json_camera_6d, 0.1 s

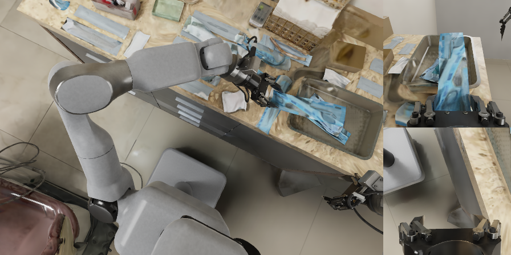R 465 200 750, -5 9 99, 71 -70 10, 85. L 297 -96 772, 80 34 50, -32 94 -13, 56. Camera 1676, 1 -14 -99
{"right": {"position": [0.465, 0.200, 0.750], "rotation": [-0.706, -0.707, 0.030, 0.706, -0.701, 0.098], "gripper": 0.085}, "left": {"position": [0.297, -0.096, 0.772], "rotation": [0.514, 0.061, -0.856, -0.320, 0.939, -0.125], "gripper": 0.056}}

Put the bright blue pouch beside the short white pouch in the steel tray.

{"right": {"position": [0.465, 0.199, 0.750], "rotation": [-0.707, -0.707, 0.031, 0.706, -0.702, 0.097], "gripper": 0.084}, "left": {"position": [0.333, -0.086, 0.771], "rotation": [0.559, 0.089, -0.824, -0.337, 0.933, -0.128], "gripper": 0.049}}
